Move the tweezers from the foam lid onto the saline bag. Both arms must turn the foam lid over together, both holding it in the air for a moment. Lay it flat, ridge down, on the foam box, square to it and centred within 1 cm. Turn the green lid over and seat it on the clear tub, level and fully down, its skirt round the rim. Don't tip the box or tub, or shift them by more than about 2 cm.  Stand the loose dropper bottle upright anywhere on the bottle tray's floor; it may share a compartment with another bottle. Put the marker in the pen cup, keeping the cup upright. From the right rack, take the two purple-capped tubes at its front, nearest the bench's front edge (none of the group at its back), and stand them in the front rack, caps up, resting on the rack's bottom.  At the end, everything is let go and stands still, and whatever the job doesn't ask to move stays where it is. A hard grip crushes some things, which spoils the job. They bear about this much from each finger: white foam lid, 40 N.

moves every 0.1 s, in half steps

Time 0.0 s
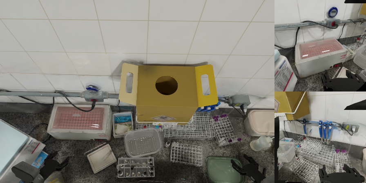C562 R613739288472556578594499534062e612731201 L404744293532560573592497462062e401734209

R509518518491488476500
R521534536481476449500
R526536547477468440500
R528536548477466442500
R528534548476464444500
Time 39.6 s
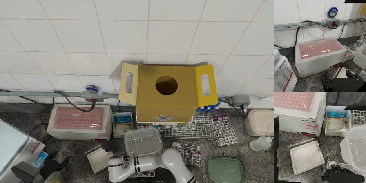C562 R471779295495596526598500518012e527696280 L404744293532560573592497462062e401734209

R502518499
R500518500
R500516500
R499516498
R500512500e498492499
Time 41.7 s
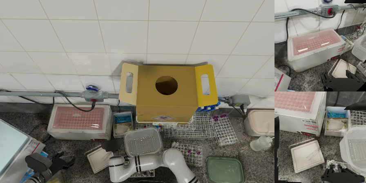C562 R472774294493596525598501522019e531692281 L411751293527578557590500457062e395726215

R533406505503470510500 L562560505446520543500
R549418513506460513521 L569562507449522540464e451388626
R558430513509448518521 L570560513455524538464e478392656
R560446512514442521514 L576562518463522531475
R556458513517442522500 L582560526470520525493
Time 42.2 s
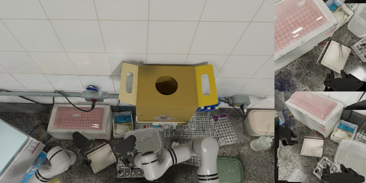C562 R484756294468592524575509566039e559687289 L430771293506599511582502443027e389706248

R549466513521442523500e647546504 L582556524479516514500
R548468513523446523500e644560488 L579550523486514508500
R540476509523452521500 L557540511491506505500
R533480507520460519500 L542526509496504501500
R522488504514474513500 L520514503
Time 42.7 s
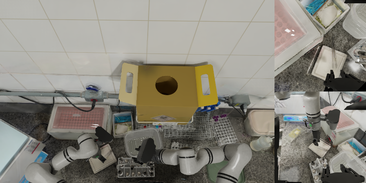C562 R493749296442579520535502594039e590698286 L444781296500600500578500437026e400710271

R516492504509484510500 L506504500
R506496500504492505500
hold
hold
hold
L522522527
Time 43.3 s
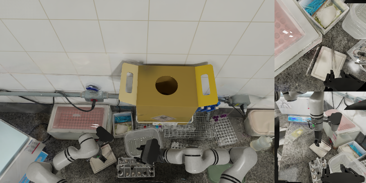C562 R494748296439577519530500596039e595701283 L445782297499600500578500438026e402711272

L544546554
L553552556
L545548541
L530540525
L518536513
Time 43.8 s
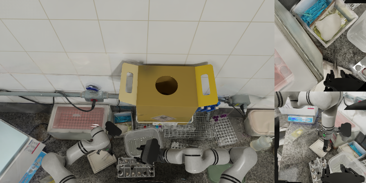C562 R494748296439577519530500595039e595701283 L453794307499600500578501437026e410718279

L510526506
L505520503
L504512501499498498474
L502506499500498500474
L502502499500498500485
